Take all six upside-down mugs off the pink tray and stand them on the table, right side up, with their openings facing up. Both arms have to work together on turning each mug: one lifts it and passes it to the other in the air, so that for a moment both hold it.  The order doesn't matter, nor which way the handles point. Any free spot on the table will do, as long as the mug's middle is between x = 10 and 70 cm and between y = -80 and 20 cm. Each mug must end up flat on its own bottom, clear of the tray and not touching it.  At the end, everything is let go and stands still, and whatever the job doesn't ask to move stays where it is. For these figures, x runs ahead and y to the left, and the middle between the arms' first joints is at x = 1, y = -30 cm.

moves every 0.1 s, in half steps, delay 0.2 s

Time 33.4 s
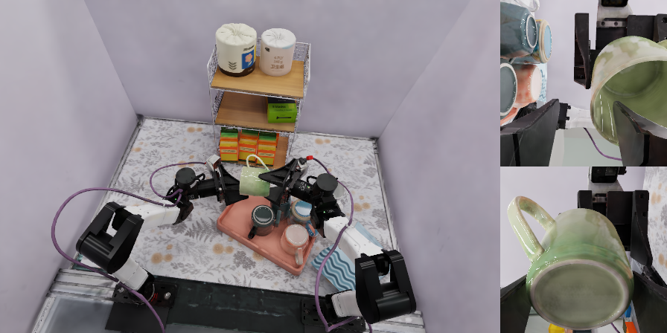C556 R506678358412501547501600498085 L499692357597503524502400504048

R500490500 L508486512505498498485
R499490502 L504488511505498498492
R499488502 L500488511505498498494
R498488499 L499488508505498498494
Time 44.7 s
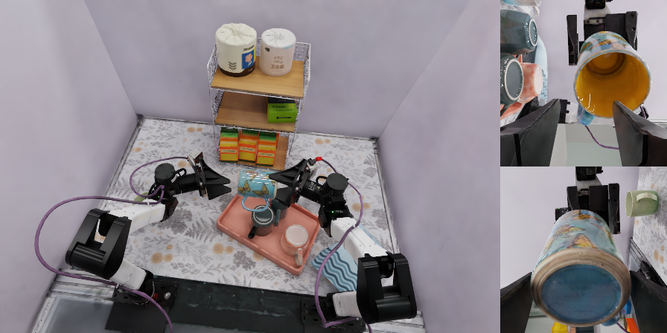C556 R514680358412503548501600496085 L484688361596501527501400501052

R501494498
R502496501
R501496503
R503498503
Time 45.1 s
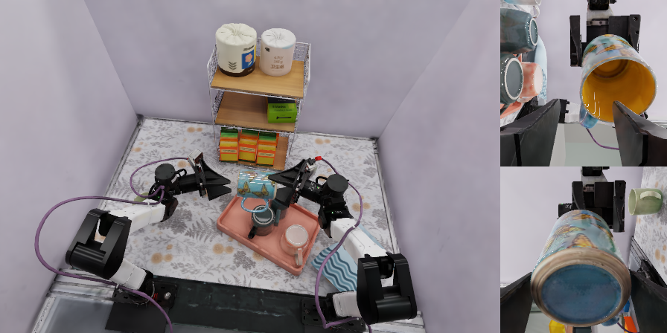C556 R514679357411501546500600499085 L484688361596501527501400502052

R502500505
R502502505
R502502505
R502502505
R501502503
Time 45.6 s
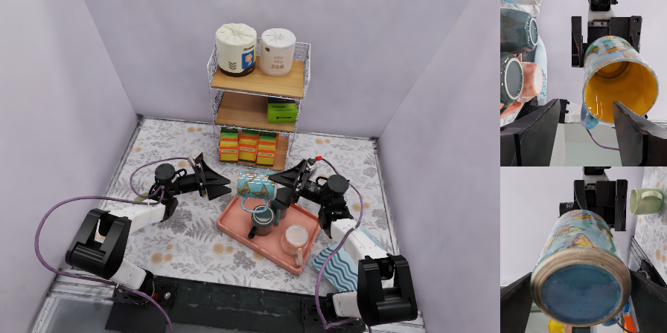C556 R514678356412500547500600499085 L484688361596501527501400502052

hold
hold
hold
hold
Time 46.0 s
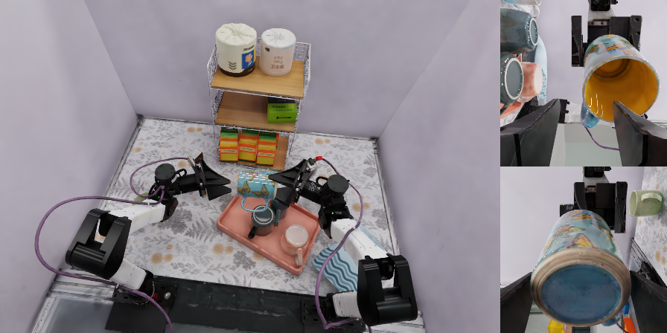C556 R514678357412500547500600499085 L484688361596501527501400502052

L508502497
L518502495
L540502489
L559502487
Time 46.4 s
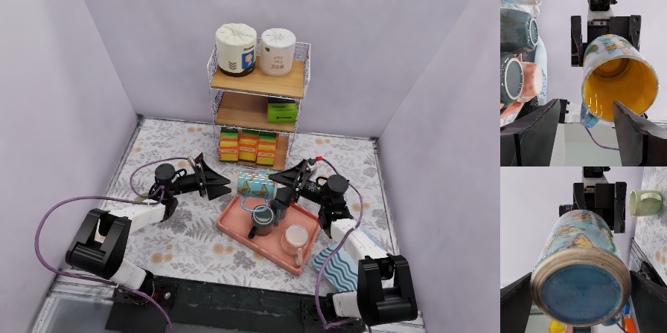C556 R514678357412501548500600499085 L485688361596501527501400502052

L564500489
L562496499
L542488508505494498500
L531480514508494497500
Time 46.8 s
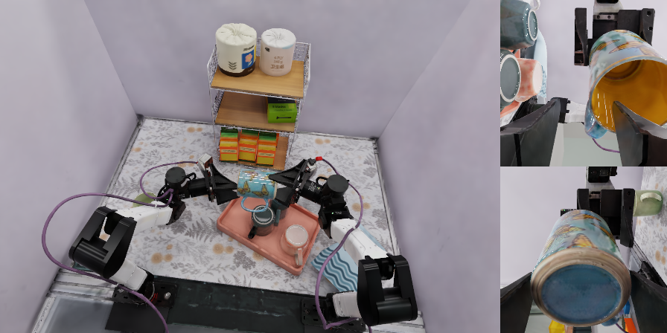C556 R514678357412501548500600499085 L493691357597503524502400505052

L517474516509494495460
L511470514509496495460
L508472512509496495460
R500494500 L506484505505498498485
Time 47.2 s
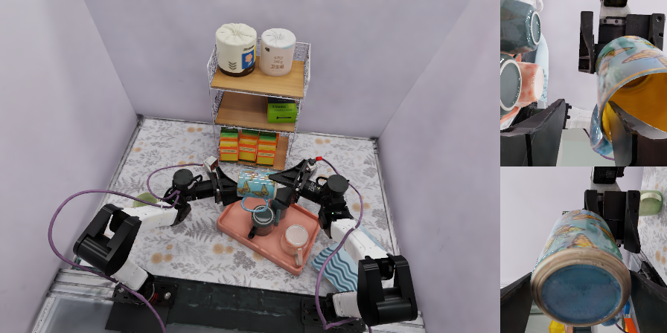C556 R514679357412501548501600498085 L497692357597504526502400505028

R500492500 L502488505504498500493
R500492500 L498488505504500500495
R500492500 L498488505504500500495
R500492500 L498490505504500500495
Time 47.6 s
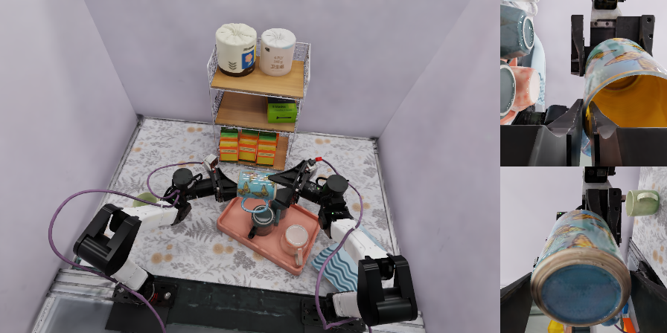C556 R514679357412502548501600498085 L497690358596502526501400504006

R500492500 L499490502
R500492500 L499490502
R500492500501498503514 L501490503
R500492500501498503506 L499490502
R504494500500498500505 L489492504505500502495
R508502501499500493500 L477496507504502506495
R520508500498500486500 L449502516506502516495
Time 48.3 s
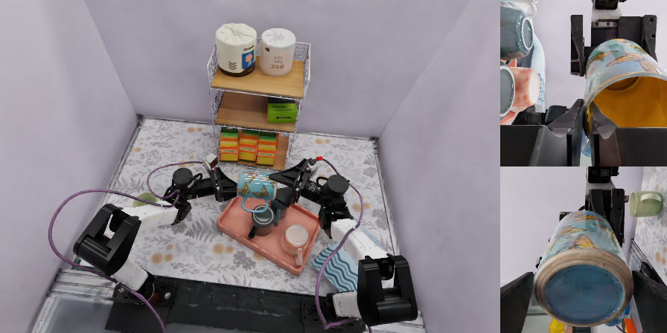C556 R514678357412500548500600499091 L497690358596502526501400503006

R529510500496498479500 L421506528507502523495
R541510501499500469500 L394508540509502533495
R551514503498500460500 L382512543511506540495
R547542499490498449500 L386506539513512545495
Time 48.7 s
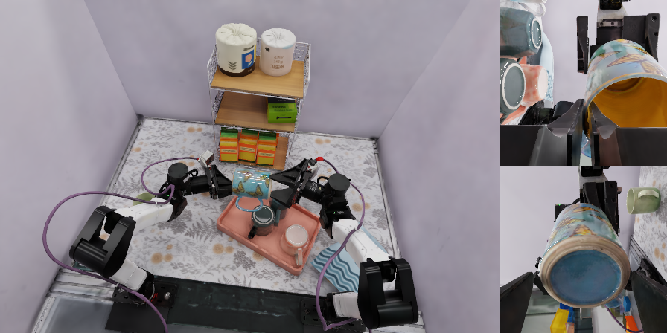C556 R515677357412503548502600498091 L491691361596508526508400500006

R541580497475496445500 L394488527519522546495
R533602495466498439500 L397486519521528551495
R528610491464498433500 L397504515515532555495
R524614491462500428500 L394524511508530561495
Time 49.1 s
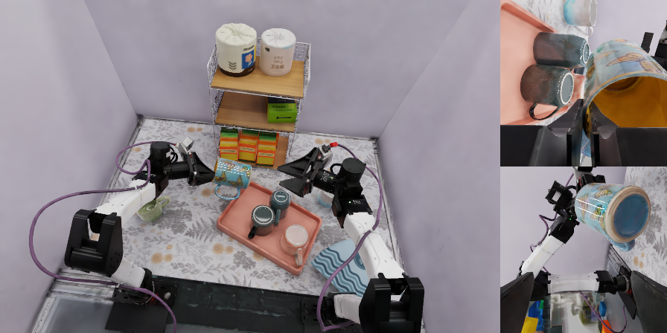C556 R522669359415513551519598508090 L472694374590530532534406495006

R521618488459500425500 L389532512504526563495
R519620482459500420500 L389528512505524566495
R518620475458498418500 L391518517508522565495
R523622473459498416500 L396512521509522563495
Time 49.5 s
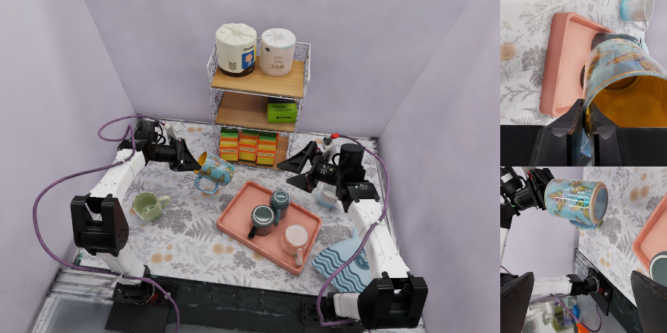C556 R524672363424536554544590503090 L456696383578556528562423482006

R528624471460500414500 L398512522509518563495
R532632468460500414500 L403512524508516561495
R534636467460498414500 L407512526509512559495
R539636467462498415500 L416512526508510554495
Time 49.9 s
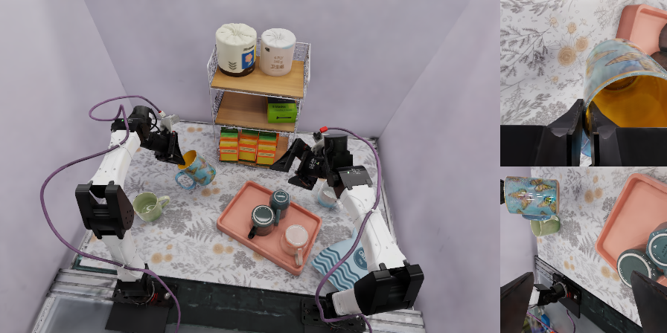C556 R523677366441560554569572495090 L440700391556578527582451470006

R543634467462498415500 L420512527510508551495
R546626466465496418500 L429520525508506545495
R547618464466496421500 L438526527510506542495
R550606463466494425500 L451536526509504533495
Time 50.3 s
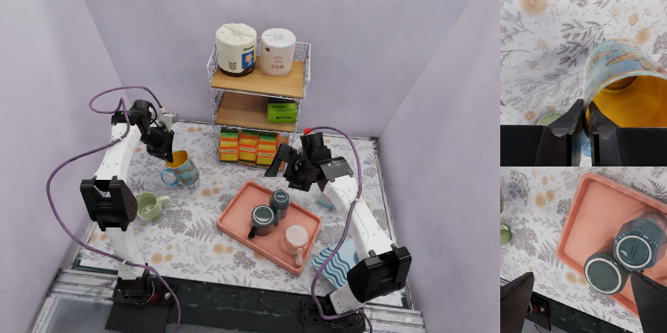C556 R522689367463578551586549488090 L428704396534590528590478462006

R550598463466494430500 L461542528512504527495
R549584460467492437500 L475550522510502518495
R548576458467492441500 L485550518508500510495
R547564453468492448500 L494538517510498502495
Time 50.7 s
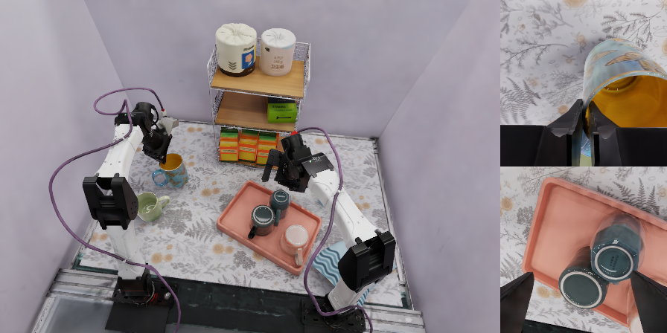C556 R523698369484586548595527483090 L420711398518594529591495459006

R546556453469490453500 L499530517512498499495
R544550452469490462500 L502520516512498497495
R542546451469490466500 L504514515512498497495
R540546450470488469500 L505508513511498496495
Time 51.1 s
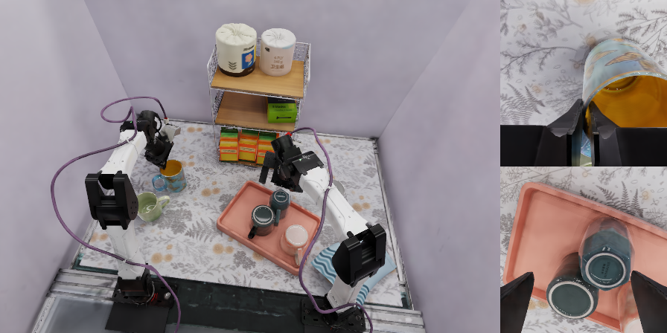C556 R523701369495588548597516481090 L418720399514595528591499458006

R538546449469488471500 L505510513508498497495
R536542450470488473500 L505510513508498497495
R529532454472490479500 L506510511506498496495
R523520458479492484500 L505510509504498495495
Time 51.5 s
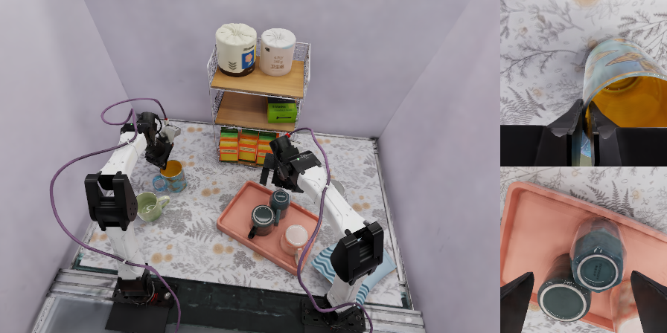C556 R525704369500589545598509482090 L418720399514594530591500458006

R517508466484496491500 L505510509503498497495
R512502473489498495500 L505512509
R508500482493500497500 L506510507
R505498489 L504510506
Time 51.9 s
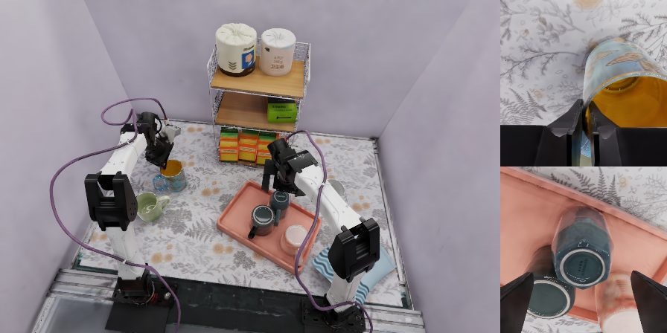C556 R528707365505593538599501486090 L418721400514594531591500458006

R502498496 L503510503
R499496502 L504510502
R498496504 L504510502
R498496504 L504510502
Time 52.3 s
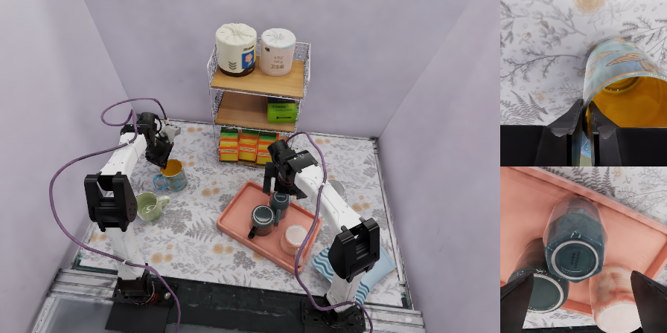C556 R529707363506594534599498486090 L418721400514593533591501458006

R498496504 L504510502
R498496504 L504510502
R498496504 L504510502
R498496504 L502510501
R498496504 L504510502
R498496504 L504510502
R498496504 L504510502
R499496502 L504510502
L504510502
L504510502
L504510502
L504510502
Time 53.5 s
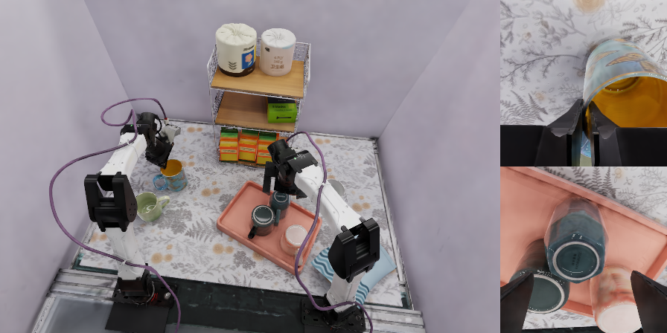C556 R529707363506593535599499486090 L418721400514593533591501458006

R496506500 L502506501501498498529
R491514505 L500502500500500500529
R494534504 L501500498500500500526
R495554502 L502492496
R497576497 L501488494
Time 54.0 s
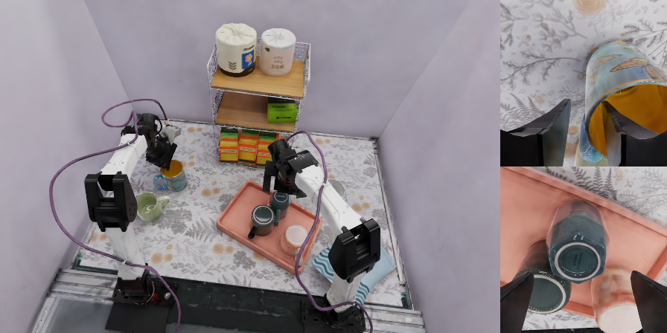C556 R528707364505593537599500486090 L418722401514593534591501458032

R499588493495500498500 L500482491
R498578495 L500468489
R496568498 L500452491
R496550498 L500434489
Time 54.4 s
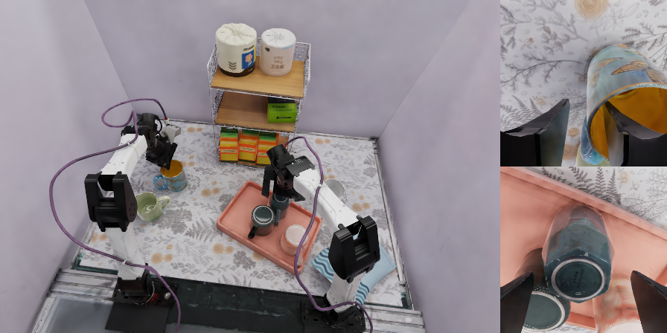C556 R528715364506593536599499486090 L418722401514593535591501458034

R497540497 L501424487494498499500
R498530495 L504426477490498498500
R500526491 L508432468485498493500
R501526487495500498500 L516442459480498486500
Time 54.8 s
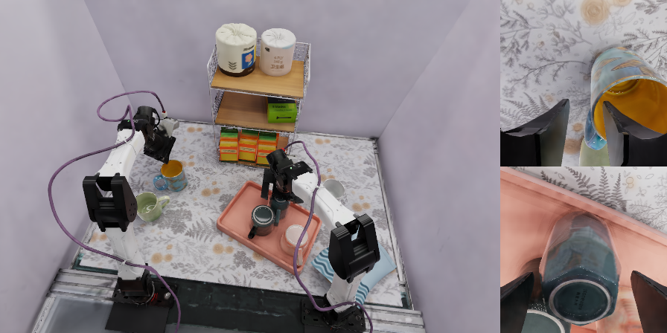C556 R528719365505593538599501486090 L418713404514591539591503458034

R502528486493500497500 L527450451477496479500
R503526484493500497469 L539460443474496471500
R503518484493500497469 L549466434473494463500
R502498490495500498477 L557474431472492455500
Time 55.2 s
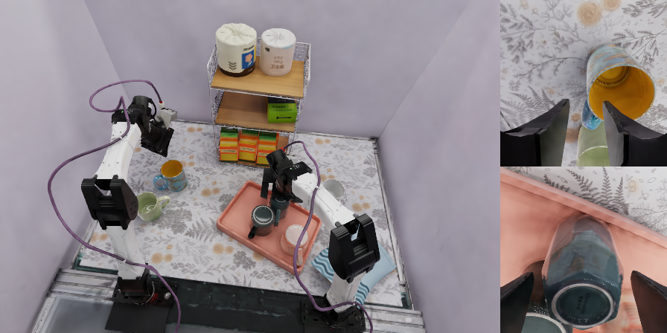C556 R528720365505592538599501486087 L420703403519591538591499458034

R501482492495500498484 L563478429473492448500
R501452492495500498484 L569474426474490442500
R501422492496500498484 L571468420473488438500
R497388497498500504490 L578450419477486435500
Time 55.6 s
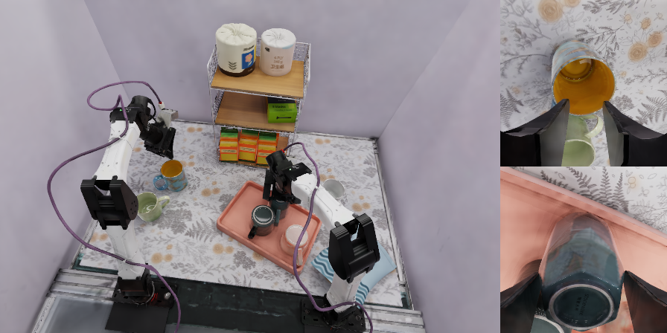C556 R528720364505593537599500486076 L428702398534589530589479460034

R496372500 L584436426481486430500
R496372494499500517490 L589434430485486427500
R495380487498498530490 L590436433484486425500
R495410478496498547490 L591438436482486424500
